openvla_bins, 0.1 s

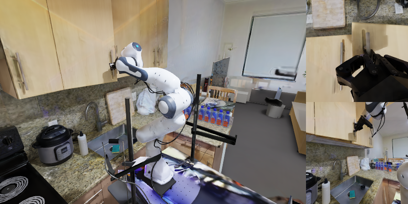R -316 -262 1246, -62 24 75, -71 24 -66, 13. Camera 883, 0 -94 -34

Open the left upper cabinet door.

133 132 118 129 126 129 1
